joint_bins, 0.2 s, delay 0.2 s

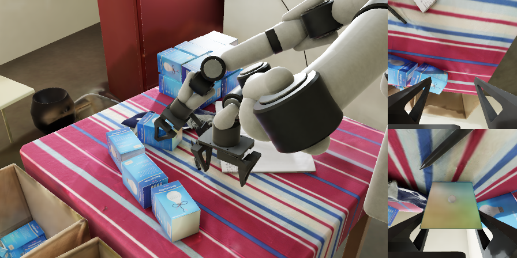R joints -56 -5 -71 -39 -90 -27 -27, 595 35 42, 53 10 -84, -19 98 -1, 77. L joints -54 74 -75 -141 -7 57 -58, 301 193 132, -2 1 -100, -100 -2 2, 89. Camera -67 836 755, 47 -68 -56, -82 -57 0

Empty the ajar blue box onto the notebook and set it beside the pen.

128 127 129 129 127 127 128 187 128 128 128 128 128 128 128 253
